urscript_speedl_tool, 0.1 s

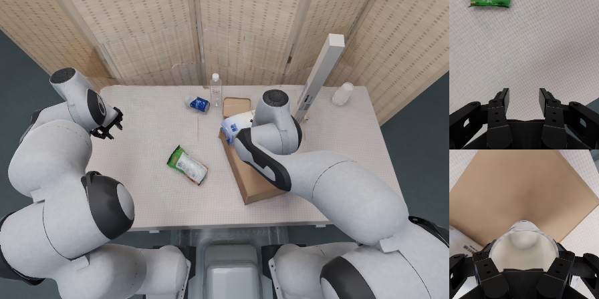R 123 848 370, -3 100 -2, -50 -3 -87, 64. L -447 836 442, 0 100 0, -55 0 -84, 40. Camera 1062, -1 92 40, 100 1 0

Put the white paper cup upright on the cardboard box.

speedl(in_tool([0.041, -0.128, 0.031, -0.03, 0.02, 0.43]), a=5) # right
rq_move(63) # right
speedl(in_tool([0.000, 0.000, 0.000, 0.00, 0.00, 0.00]), a=5) # left
rq_move(135) # left
